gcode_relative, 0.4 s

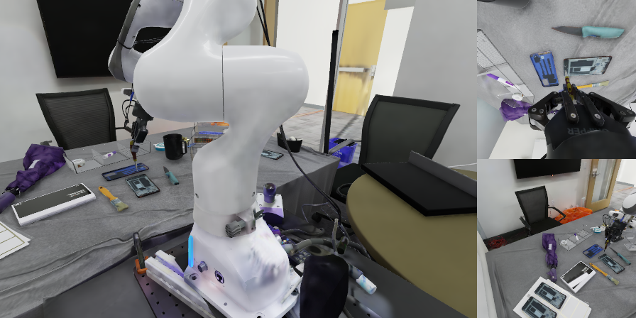R 589 -13 122, 4 37 -93, -99 11 1, 18. Camera -315 224 433, 72 -58 -38, -63 -78 0

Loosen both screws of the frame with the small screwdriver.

G91 G1 X-0.1 Y0.1 Z-0.1 A0.0 B0.0 C0.0 S0.1
